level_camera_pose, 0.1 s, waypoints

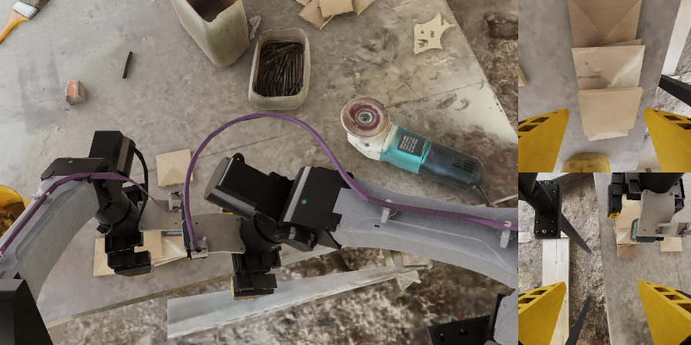R -115 701 175, -53 84 -7, -16 -2 99, 93. L -296 803 233, 1 100 -6, 15 -6 -99, 92. Camera 849, -10 91 40, 99 11 0
R471675294447584493484498599093 L426701308501600494515494401092

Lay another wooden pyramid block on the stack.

L426688308501600493517493402093
